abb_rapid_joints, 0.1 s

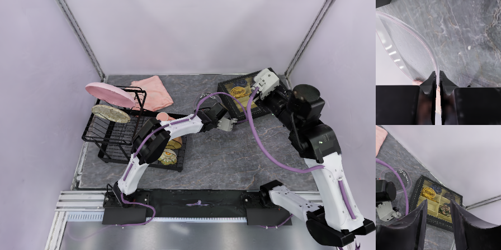R joints 22 55 84 -38 -3 -34, 276 -200 446, 89 42 -17, 44 -72 54, 34. L joints -52 127 95 -22 -23 62, 406 -56 77, 64 -18 -75, -72 20 -66, 3. Camera -161 11 969, 50 2 -87, 1 -100 -2
T_ROB_R: MoveAbsJ [21.5,55.3,83.8,-37.9,-2.9,-33.6], vmax, fine, tool0;
T_ROB_R: g_MoveTo 33.8;
T_ROB_L: MoveAbsJ [-51.5,127.2,95.3,-22.2,-23.2,61.7], vmax, fine, tool0;
T_ROB_L: g_MoveTo 2.8;

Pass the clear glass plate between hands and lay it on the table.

T_ROB_R: MoveAbsJ [21.5,55.0,83.8,-38.0,-2.6,-33.5], vmax, fine, tool0;
T_ROB_R: g_MoveTo 34.3;
T_ROB_L: MoveAbsJ [-50.6,129.5,96.4,-21.0,-23.3,62.2], vmax, fine, tool0;
T_ROB_L: g_MoveTo 0.0;
